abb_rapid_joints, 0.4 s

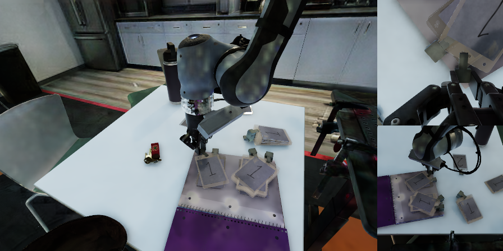R joints 2 50 10 -109 -26 157 58, 579 140 29, -1 -3 -100, 45 89 -3, 21. Camera 403 541 467, 37 -70 -61, -91 -42 -7
MoveAbsJ [1.7,49.6,10.1,-108.8,-26.3,156.5,57.8], vmax, fine, tool0;
g_MoveTo 20.5;

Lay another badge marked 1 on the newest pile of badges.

MoveAbsJ [2.0,48.4,10.0,-109.4,-26.5,156.1,57.7], vmax, fine, tool0;
g_MoveTo 0.0;
